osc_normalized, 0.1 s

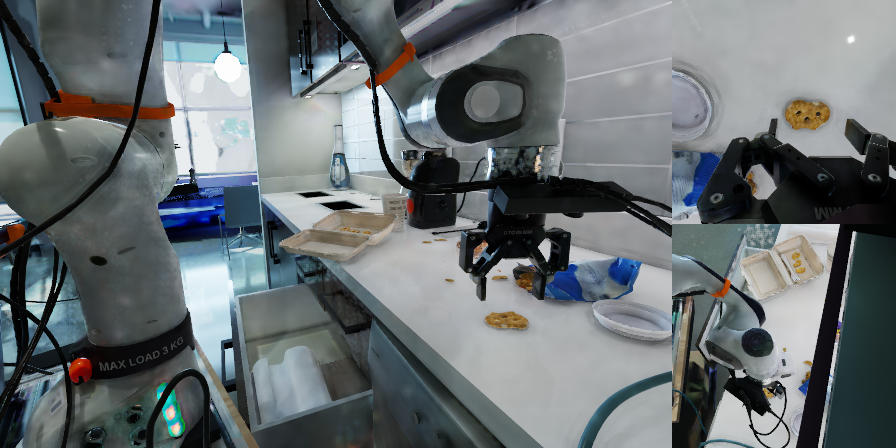R 453 -243 43, 0 0 -100, -78 63 0, 75. Camera -15 -466 269, 56 80 -22, 81 -58 -4

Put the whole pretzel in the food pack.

[-0.003, 0.001, -0.030, 0.000, 0.000, 0.004, -0.79]
